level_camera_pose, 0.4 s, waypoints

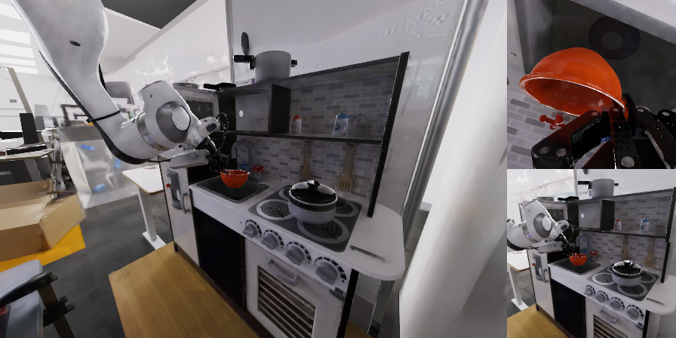R -115 191 589, 39 80 46, -90 22 38, 8. Camera 324, 0 29 96, 100 1 0
R471548397539580546410522538008

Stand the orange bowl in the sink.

R475567402538582543411521540000
